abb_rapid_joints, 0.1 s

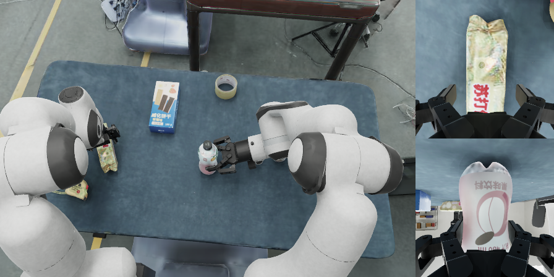R joints -15 34 17 -129 68 110 -23, 426 -16 81, -20 94 -29, -98 -21 0, 60. L joints 16 16 0 -141 0 155 126, 462 378 56, -1 -1 -100, -42 91 0, 82. Camera -22 -35 1162, 44 2 -90, 8 -100 1
T_ROB_R: MoveAbsJ [-15.2,33.7,17.4,-128.8,68.4,110.5,-23.3], vmax, fine, tool0;
T_ROB_R: g_MoveTo 60.4;
T_ROB_L: MoveAbsJ [15.6,15.7,0.1,-140.5,-0.1,155.4,125.8], vmax, fine, tool0;
T_ROB_L: g_MoveTo 81.8;

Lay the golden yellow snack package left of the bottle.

T_ROB_R: g_MoveTo 21.0;
T_ROB_L: MoveAbsJ [15.7,19.4,0.1,-138.9,-0.2,158.0,125.8], vmax, fine, tool0;
T_ROB_L: g_MoveTo 81.7;
